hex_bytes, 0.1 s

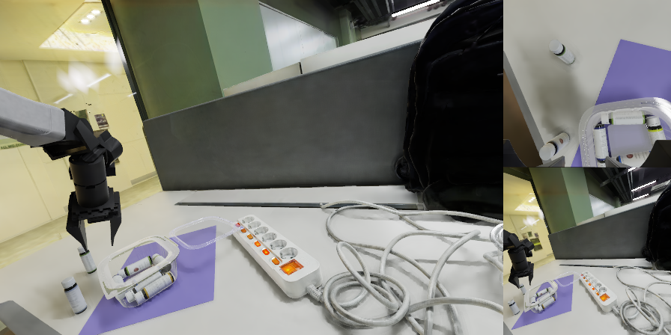R -391 205 484, -39 87 29, 85 22 48, 46. Camera 329, -5 23 97, 97 22 0

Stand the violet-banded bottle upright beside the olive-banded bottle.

7CF82580083A7A77FC62E
